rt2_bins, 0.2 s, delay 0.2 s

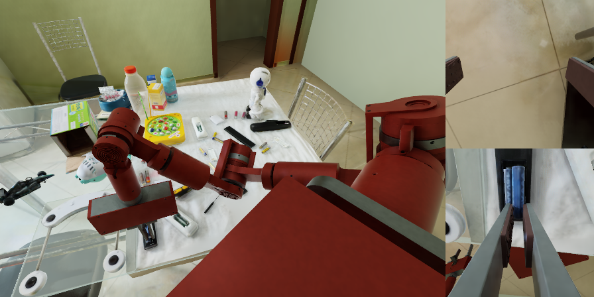R 397 -69 45, 2 4 -100, -43 -90 -5, 8. L 196 435 -409, 25 0 -97, 0 -100 0, 94. Base. Head -46 45. Camera 95 -42 585, 51 -50 -70, -71 -71 -1

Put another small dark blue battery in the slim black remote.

0 128 128 127 128 128 128 255 128 128 128 128 128 128 0 128 128 128 128 128
